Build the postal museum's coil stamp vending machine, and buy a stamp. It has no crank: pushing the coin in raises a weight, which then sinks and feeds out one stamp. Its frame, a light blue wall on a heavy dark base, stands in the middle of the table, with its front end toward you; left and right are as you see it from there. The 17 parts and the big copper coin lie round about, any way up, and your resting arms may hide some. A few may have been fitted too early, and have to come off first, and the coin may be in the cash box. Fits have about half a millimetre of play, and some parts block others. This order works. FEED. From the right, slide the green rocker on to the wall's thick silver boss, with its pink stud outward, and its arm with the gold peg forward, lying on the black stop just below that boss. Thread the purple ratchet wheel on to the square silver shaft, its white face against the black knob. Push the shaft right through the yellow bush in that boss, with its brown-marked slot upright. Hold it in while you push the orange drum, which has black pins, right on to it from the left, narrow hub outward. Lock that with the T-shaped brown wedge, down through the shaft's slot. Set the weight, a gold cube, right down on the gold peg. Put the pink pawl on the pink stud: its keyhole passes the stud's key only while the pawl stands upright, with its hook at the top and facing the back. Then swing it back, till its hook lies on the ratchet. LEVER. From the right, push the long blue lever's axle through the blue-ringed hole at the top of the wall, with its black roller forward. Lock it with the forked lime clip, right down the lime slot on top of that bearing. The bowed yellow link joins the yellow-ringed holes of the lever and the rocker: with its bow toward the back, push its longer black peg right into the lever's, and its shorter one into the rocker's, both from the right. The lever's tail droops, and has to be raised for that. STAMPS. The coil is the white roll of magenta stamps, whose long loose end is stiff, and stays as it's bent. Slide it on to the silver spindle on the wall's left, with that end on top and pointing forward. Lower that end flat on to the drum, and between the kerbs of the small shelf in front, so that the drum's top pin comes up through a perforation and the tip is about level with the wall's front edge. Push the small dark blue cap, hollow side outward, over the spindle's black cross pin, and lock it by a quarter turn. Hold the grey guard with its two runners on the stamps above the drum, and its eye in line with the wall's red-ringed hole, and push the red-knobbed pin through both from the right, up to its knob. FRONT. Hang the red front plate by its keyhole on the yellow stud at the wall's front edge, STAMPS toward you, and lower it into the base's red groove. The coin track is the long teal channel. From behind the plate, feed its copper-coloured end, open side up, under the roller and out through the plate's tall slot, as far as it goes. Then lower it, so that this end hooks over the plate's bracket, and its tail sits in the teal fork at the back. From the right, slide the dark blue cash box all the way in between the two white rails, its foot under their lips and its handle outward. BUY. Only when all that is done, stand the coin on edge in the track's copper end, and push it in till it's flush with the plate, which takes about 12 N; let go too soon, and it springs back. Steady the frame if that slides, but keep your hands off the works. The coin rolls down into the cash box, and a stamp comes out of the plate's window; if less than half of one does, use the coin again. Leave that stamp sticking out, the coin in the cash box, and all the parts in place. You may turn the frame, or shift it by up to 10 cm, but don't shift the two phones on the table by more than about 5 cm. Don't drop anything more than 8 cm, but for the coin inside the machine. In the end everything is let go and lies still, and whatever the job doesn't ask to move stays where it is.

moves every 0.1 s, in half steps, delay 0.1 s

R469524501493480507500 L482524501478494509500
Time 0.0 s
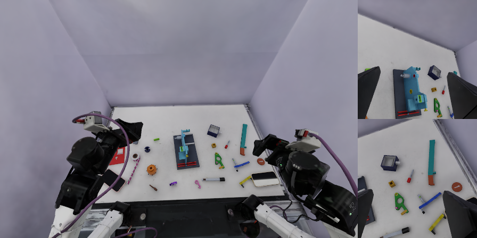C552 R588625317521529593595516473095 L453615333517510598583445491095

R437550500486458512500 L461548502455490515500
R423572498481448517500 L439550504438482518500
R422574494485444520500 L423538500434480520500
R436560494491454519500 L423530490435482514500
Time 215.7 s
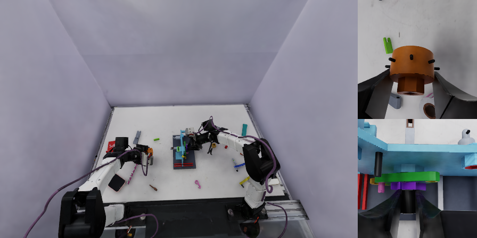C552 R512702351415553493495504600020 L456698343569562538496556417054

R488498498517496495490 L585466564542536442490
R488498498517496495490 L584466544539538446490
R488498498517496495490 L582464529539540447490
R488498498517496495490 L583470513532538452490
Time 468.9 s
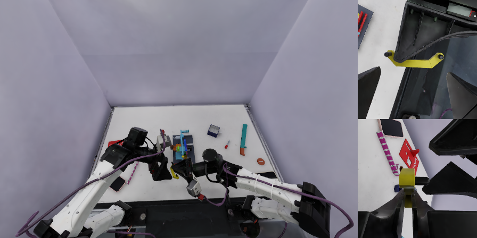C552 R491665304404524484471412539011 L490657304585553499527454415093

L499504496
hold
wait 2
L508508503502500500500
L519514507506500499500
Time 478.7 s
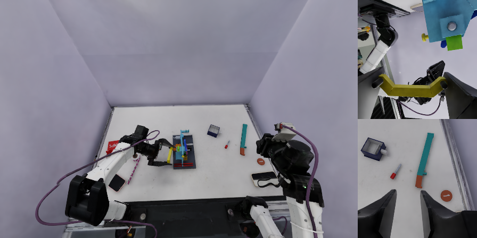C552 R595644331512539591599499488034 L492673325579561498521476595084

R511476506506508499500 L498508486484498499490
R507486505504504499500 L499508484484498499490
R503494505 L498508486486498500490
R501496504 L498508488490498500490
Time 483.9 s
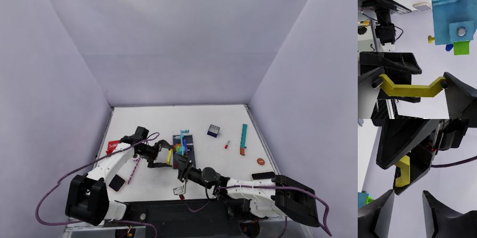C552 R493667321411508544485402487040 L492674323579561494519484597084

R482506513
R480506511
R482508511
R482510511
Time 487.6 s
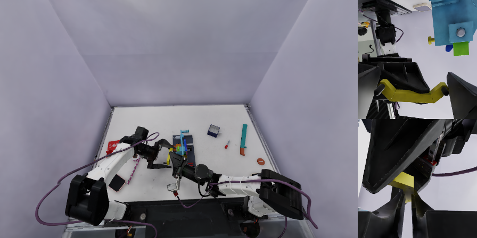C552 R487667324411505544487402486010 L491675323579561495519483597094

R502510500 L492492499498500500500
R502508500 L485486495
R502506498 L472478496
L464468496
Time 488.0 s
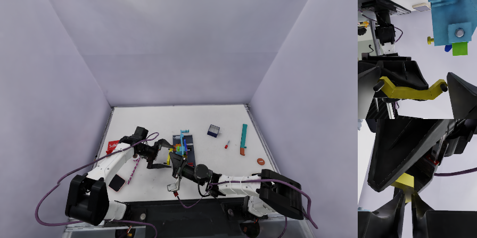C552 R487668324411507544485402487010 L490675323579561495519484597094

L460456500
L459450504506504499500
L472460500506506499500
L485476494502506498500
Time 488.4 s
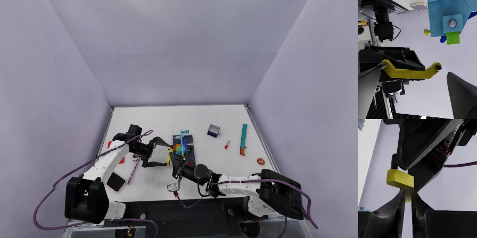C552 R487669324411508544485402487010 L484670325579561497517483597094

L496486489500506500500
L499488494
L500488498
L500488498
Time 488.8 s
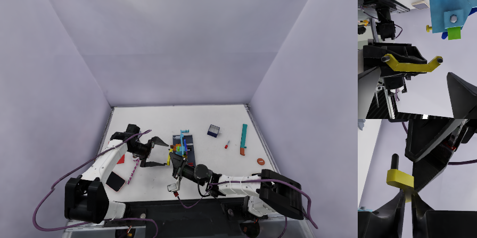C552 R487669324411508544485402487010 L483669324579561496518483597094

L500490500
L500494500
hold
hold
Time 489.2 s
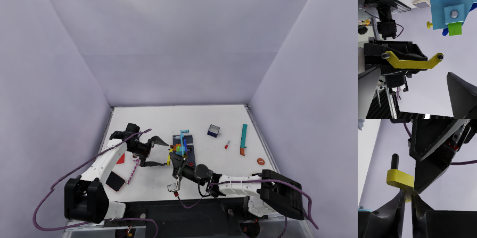C552 R487668324411508544485402487010 L483668323579561496519482597094

hold
hold
hold
hold
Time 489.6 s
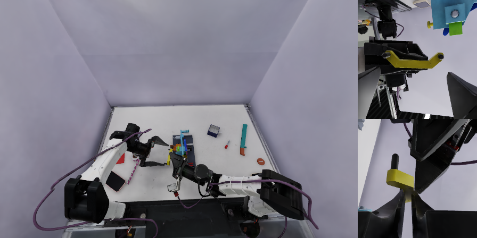C552 R487668324411508544485402487010 L483668323579561495519482597094

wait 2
L477496502517506507500
L457494505534512514500
L436496508559516526500
L426504506575520538500
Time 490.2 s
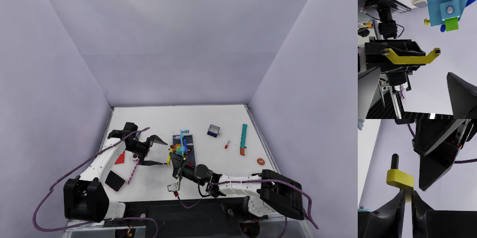C552 R487668324411508544485402487010 L480666325579561499521475594094

R500492500485504492491 L420508503587522550500
R502484502470508485491 L416504505594524558500
R508440499463506490491 L409506514597522564500
R509398497462504498491 L403508525596520570500
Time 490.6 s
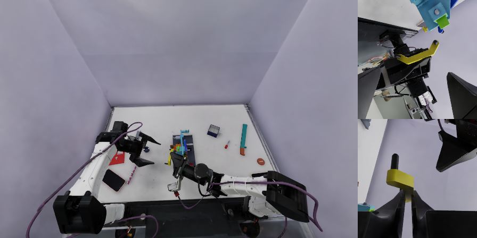C552 R488666325412513546482402494010 L470665325569570517535447577094

R509412495456494497491 L394506530593516578500
R506442499449484492491 L389506533588514581500
R501494516439472486491 L381498532583510588500
R502528537434466481491 L375490535580506592500
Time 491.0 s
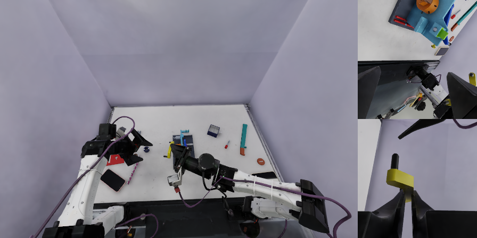C552 R489646325410514542489401509010 L458662327550574545558433546094

R504550549428460484491 L367476531576500597500
R502564549423454490491 L362466528573496599500
R513572547417450497491 L357450520567490602500
R526570543414450504491 L352440513562484605500
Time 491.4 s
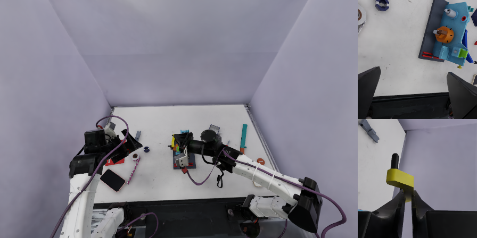C552 R493648338408527527484408536010 L443657328524568569583448521094

R547556546413452514491 L360432502555480600500
R563544549411454524491 L367428493550476593500
R583554562418466529491 L388436488538474577500
R598566570424476532491 L409444487531474562500
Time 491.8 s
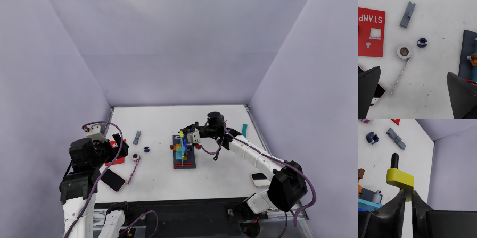C552 R503658354404527505483426565010 L427648326496551586597481516094

R589600563440490523491 L434462497522480542500
R575620561457502515491 L451476504516482527500
R545634534471508505491 L462490510509484518500
R527652508476512498491 L470492511508486513500
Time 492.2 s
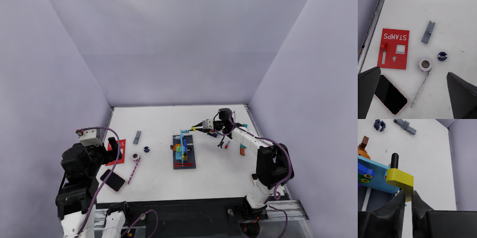C552 R520674368402519503492446584010 L421642323485542590598496519094

R506644487476510496491 L472490512508488511500
R498626486481512493491 L474490512509488509500
R476584486486506496491 L478490511509490508500
R454552483490500498491 L485490508509492506500
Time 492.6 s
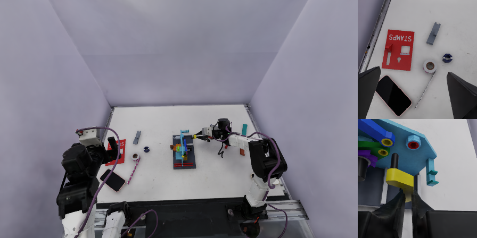C552 R522695366403523507496456590010 L419643324481541589598499522094

R454528485492496501491 L491490505508496503500
R470520487492496501491 L496490501506498503500
R491522492492498499491 L500492500
R499524494490500498491
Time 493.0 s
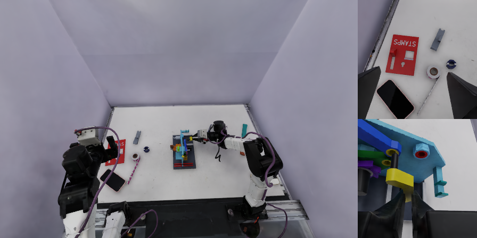C552 R517697365403523507496455589010 L417641325477537590597501524094

R499526492490498498491
R500526490490498498491
R500524490490498498491
R500518490492498499491
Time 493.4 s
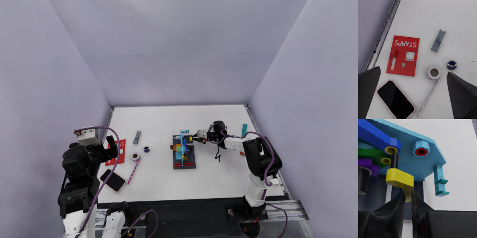C552 R517698365403523507497457590010 L417641325477537590597501525094

R499508492
R499504494
R499502494
R499502494
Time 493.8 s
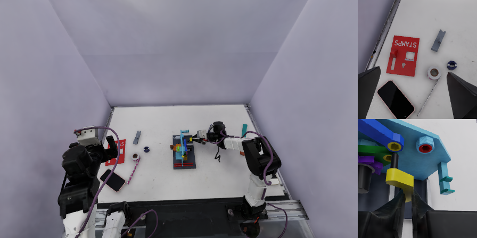C552 R517700365403524507496459591010 L417641325477536590597501525094

R499500496
hold
hold
hold
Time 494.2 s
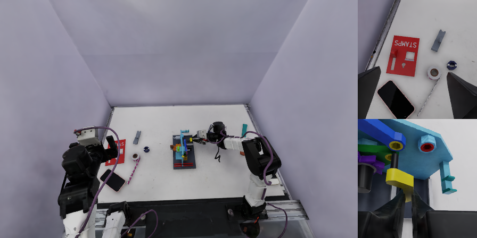C552 R517700365403524507496460591010 L417641325477536590597501525094

hold
R494498499
R492498501
R490498500
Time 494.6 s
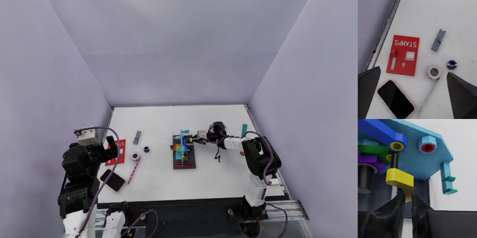C552 R517700364403524506496460592010 L417641324477537590597501525094

R488498502500498500491
R489496504
R493496507
R495492507
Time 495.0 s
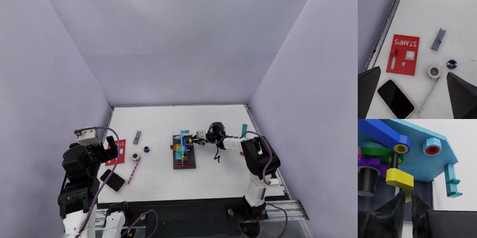C552 R516701363403524505495461592010 L417642324477537590597501525094

R494490509
R494488509
R494488509
R496490510
R496490510
R499494508
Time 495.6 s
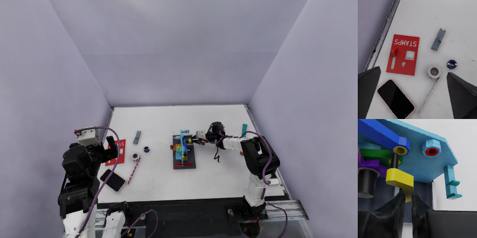C552 R515700364403524505495461592010 L417642324477537590597501525094

R499496504
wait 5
R498500502
R496500501
R494500501
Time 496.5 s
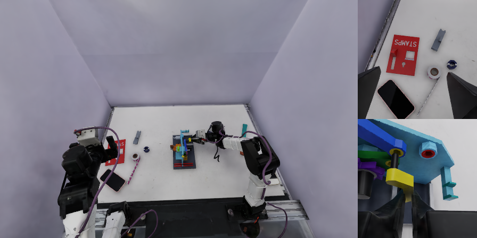C552 R515700364403524505495460592010 L417641324477537590597501525094

R493500503
R493500503
R493500505
R495500505
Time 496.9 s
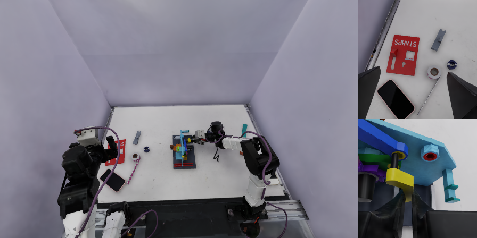C552 R514700364403524504494461592010 L417641324477537590597501525094

R495500507
R495500507
R495500507
R495500507
R495500507
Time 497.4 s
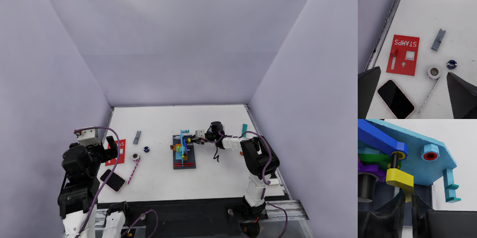C552 R514700364403524504494462592010 L417641324477537590597501525094

R495498505
R495498503
hold
R506500499
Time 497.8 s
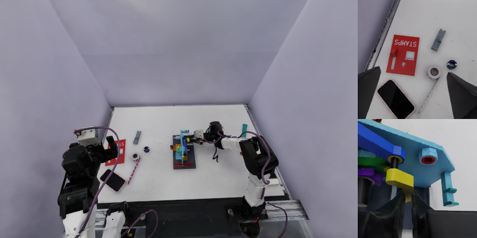C552 R513700364403524505495459591010 L417641324477537590597501525094

R506500499
R506500499
R506500499
R506500499
R503500496
R503500496
R501500496
R501500496
R501500496
R503500496
R501500496
R501500496
R501500496
R501500496
R501500496
R504494501
R507486505496502499491
R507480507494504497491
R505474509494504497491
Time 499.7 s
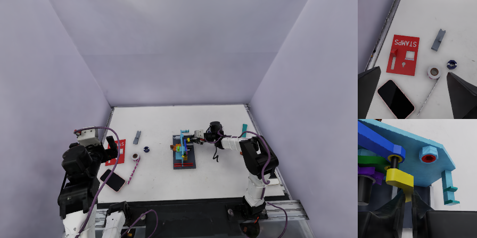C552 R513700364403524505495461592010 L417641324477537590597501525094

R503468509495504495491
R502464511495504495491
R500460510494504497491
R500458510494504497491
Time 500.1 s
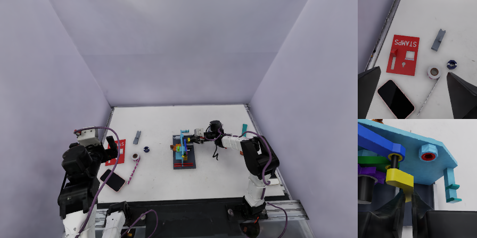C552 R514700364404527504494467594010 L417641324477537590597501525094

R501460506490504496491
R499462504488502496491
R500462502486502498491
R500464500486502498491
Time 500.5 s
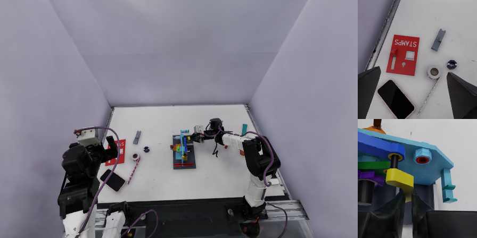C552 R514697364404528502495474596010 L417641324477537590597501525094

R500464498484502499491
R500464498484502499491
R499460496484500501491
R499460496484500501491
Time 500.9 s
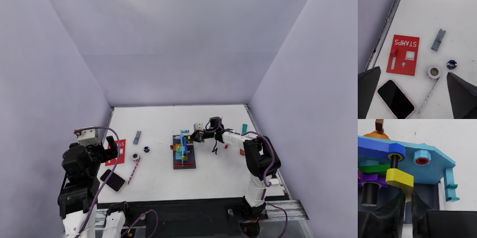C552 R514696363405530500495484599010 L417641324477537590597501525094

R499460494482500501491
R499460492480500501491
R500462490480500501491
R500464490480500501491
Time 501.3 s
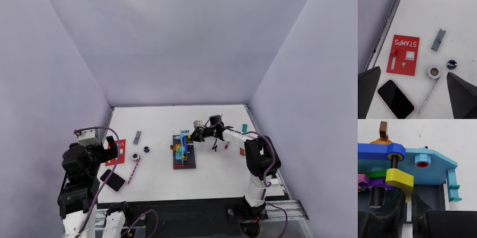C552 R514693362405530497495494600010 L417641324477537590597501525094

R499470492486500502491
R499472496491498503491
R498476498
R498478500
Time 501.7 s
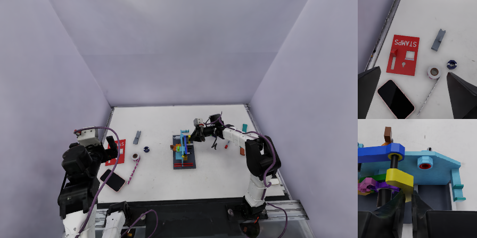C552 R514692361405530495496503600010 L417641324477537590597501525094

R498480500
R498482502
R498482502
R498486502
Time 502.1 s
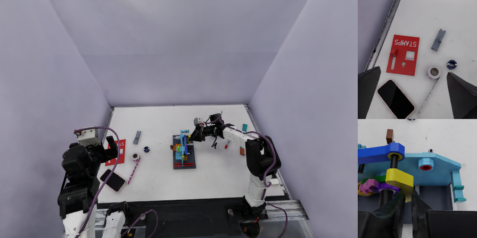C552 R514691361405530494495504600010 L417641324477537590597501525094

R500490502
R499492504
R499494504
R499496504
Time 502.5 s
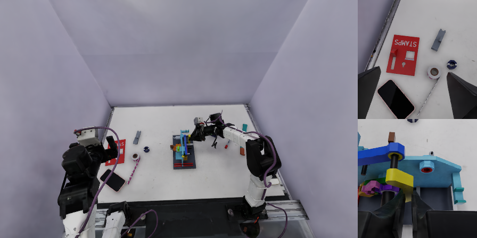C552 R514690361404529494494504600010 L417641324477537590597501525094

R499498504
R499500504
R499500504
R499500504
R499500504
R499500504
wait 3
R496500501
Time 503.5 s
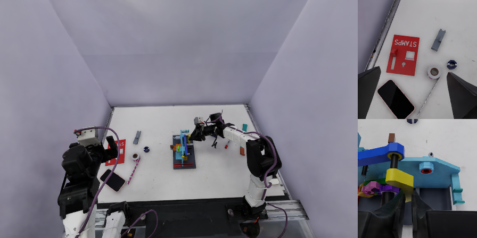C552 R514689361404529494494503600010 L417641324477537590597501525094

R492500499
R490502498
R490502498
R490502500502502498491
R488502500
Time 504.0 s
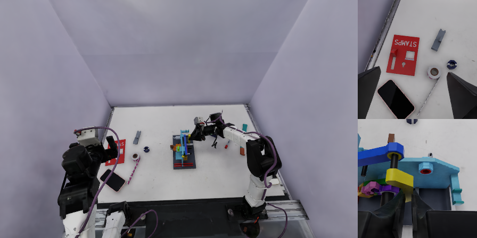C552 R514689361404528494495503600010 L417641324477537590597501525094

R486500500
R484502499
R482502499
R480500501506500499491
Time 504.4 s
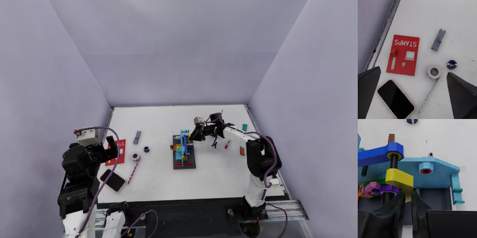C552 R514689361404529494495504600010 L417641324477537590597501525094

R480500501508500499491
R482500501508500499491
R482500501508500499491
R486502502506502499491
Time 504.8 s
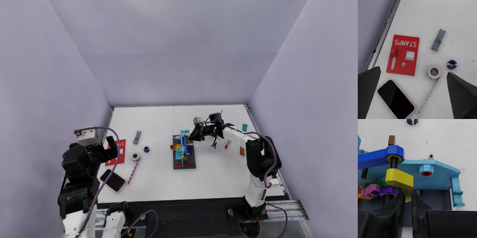C552 R513689361404528494494503600010 L417641324477537590597501525094

R494506501
R494506501
R494504501
R494504501
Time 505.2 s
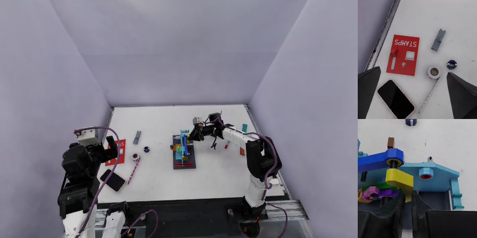C552 R512688361404529495495502600010 L417641324477537590597501525094

R494504501
R494506501
R500504502
R505502505
R508502503
R512500504500502500491
R512504504
R512508504
R508508501
R508508501
R508508501
R508508501
R508508501
R508508501
R506508501
R506506499
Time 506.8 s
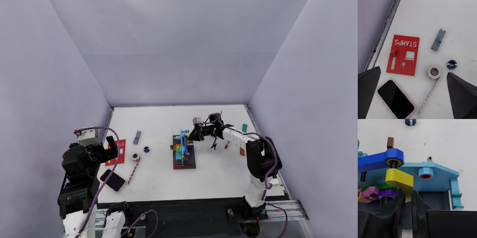C552 R512688361404529495495501600010 L417641324477537590597501525094

R506506499
R506506499
R506506499
R506504499
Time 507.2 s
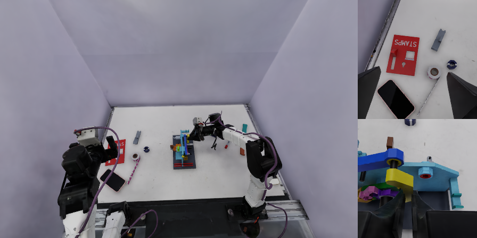C552 R512689361404528495495501600010 L417641324477537590597501525094

R504504499
R504504499
R502504498
R502504498
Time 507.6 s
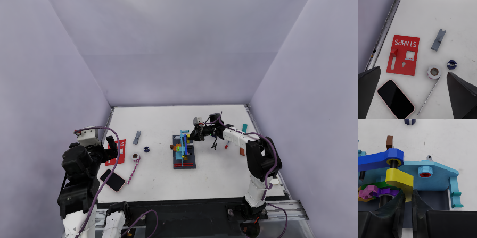C552 R513689361404529496496501600010 L417641324477537590597501525094

hold
hold
hold
hold
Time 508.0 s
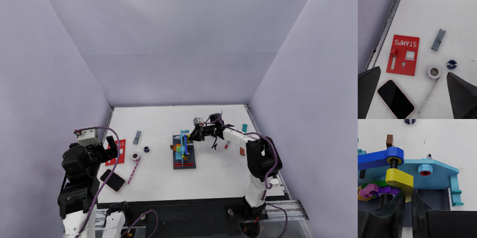C552 R513689361404529496496501600010 L417641324477537590597501525094

hold
R494502497498498500491
R489502494
R487502494
R485502495
R483502495
R483504495
R484504497
R486504498
R486504498
R486504498
R486504498
R488504498
R490504500
R494506501
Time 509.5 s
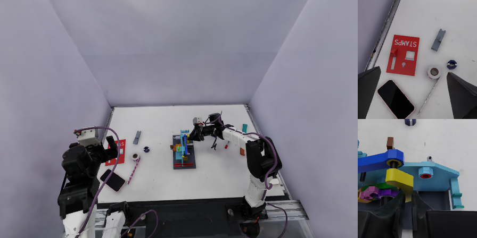C552 R512689361404528495496502600010 L417641324477537590597501525094

R494506501
R496502499
hold
hold
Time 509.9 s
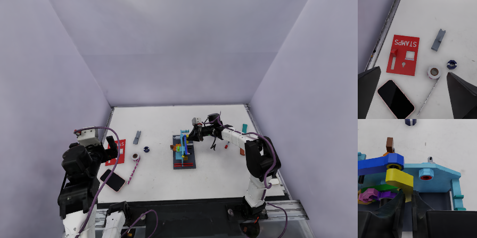C552 R511690361404529495496502600010 L417641324477537590597501525094

hold
R500498500
R496498497500498500491
R491498494
R485496494500496502491
R483496495
R481496495
R483496495
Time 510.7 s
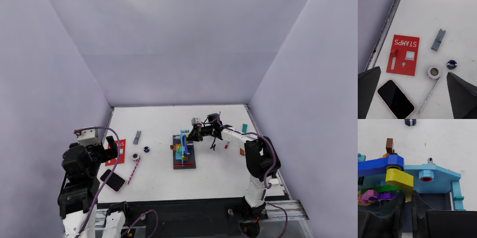C552 R510690361404529495496502600010 L417641324477537590597501525094

R485496494
R487496494
R487496494
R487496494
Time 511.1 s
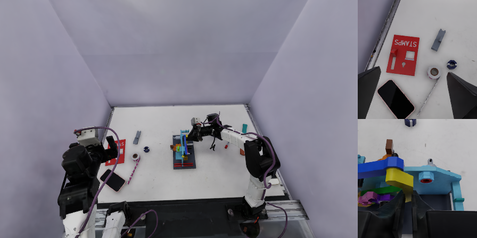C552 R510690361404529495496502600010 L417641324477537590597501525094

R489496494
R489496494
R489496494
R489496494
R494496497502498500491
R500498502500500500491
hold
R502500502
R504500503
R506500503
R506500503
R506500503
R506500503
R506500503
R506500503
R506500503
R506500503
